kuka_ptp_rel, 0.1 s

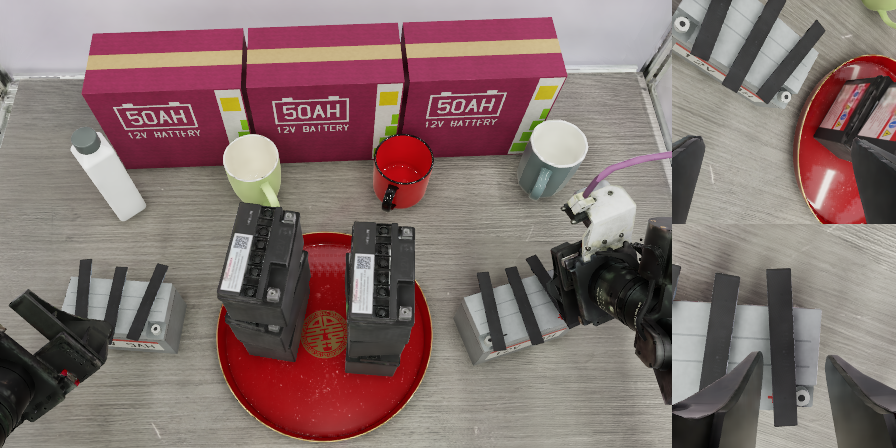R joints -4 60 41 -28 -16 -20, 283 -285 139, 68 23 -69, 38 -92 6, 35. L joints 5 28 45 -55 2 -35, 179 296 210, 79 3 -61, 40 -79 47, 86. Camera 1 0 858, 45 1 -89, 0 -100 -1

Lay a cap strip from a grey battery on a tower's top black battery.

R: PTP_REL {A1 -0.02, A2 0.03, A3 -0.09, A4 0.04, A5 -0.09, A6 -0.08}
R: GRIP(35.0)
